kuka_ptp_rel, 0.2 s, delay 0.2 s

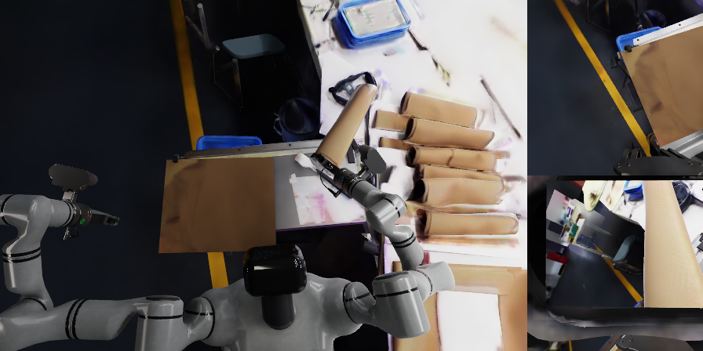R joints 9 100 -91 -122 -140 -65 251, 437 -168 134, 73 36 -58, -34 -54 -77, 5. L joints -10 -45 68 90 85 107 -169, 278 429 210, 19 -8 -98, -40 -92 0, 20. Camera -5 19 1139, 37 -2 -93, -9 -100 -2

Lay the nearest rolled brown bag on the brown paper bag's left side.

R: PTP_REL {A1 5.11, A2 4.85, A3 -3.38, A4 1.81, A5 -1.65, A6 -1.58, A7 -1.38}
R: GRIP(0.0)
L: PTP_REL {A1 0.04, A2 0.07, A3 0.06, A4 0.00, A5 -0.07, A6 -0.09, A7 0.01}
